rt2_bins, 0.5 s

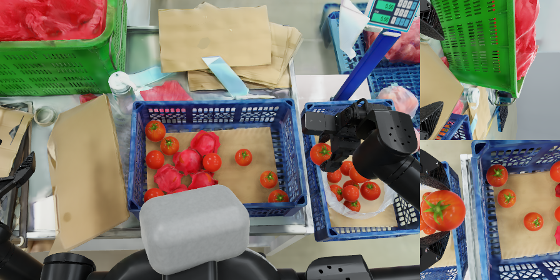R 364 -351 428, 3 13 -99, 100 -8 2, 64. L 377 455 509, 90 -34 -26, -35 -94 1, 92. Camera 12 -26 1397, 38 -1 -92, -2 -100 1

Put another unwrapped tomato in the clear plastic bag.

0 132 84 93 128 124 123 87 128 128 128 128 128 128 0
